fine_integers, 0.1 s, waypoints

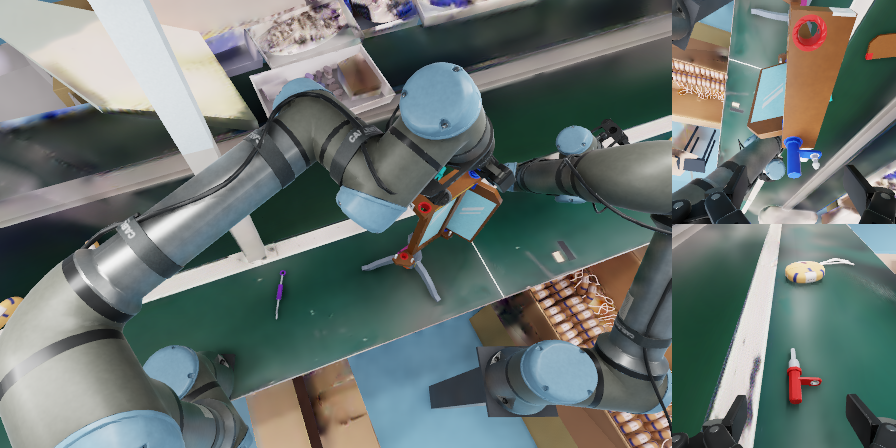R 627 -770 58, 27 -72 -64, -93 -36 0, 88. L 312 -198 477, 35 -43 -83, 78 63 0, 88. Camera -80 39 1008, 46 1 -89, -1 -100 -2
62711,-76953,5810,20364,-14040,9600,8760,31204,-19755,47687,11183,23409,-3298,8760

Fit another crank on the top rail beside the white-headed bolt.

62595,-77213,5703,20270,-14048,9647,8760,31208,-19736,47703,11142,23323,-3304,8757
